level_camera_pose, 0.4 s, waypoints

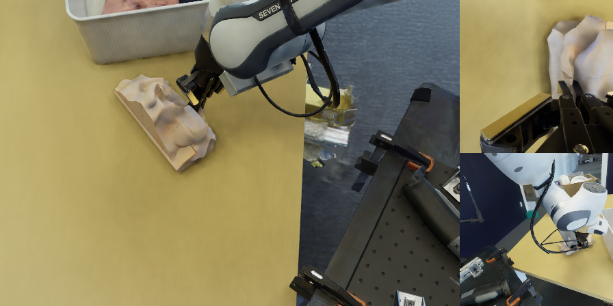R -60 949 523, -30 93 -23, -72 -38 -58, 8. Camera 1006, 0 91 41, 100 0 0
R485737381470593477428462442008

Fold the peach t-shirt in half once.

R486736381471593477428463442000
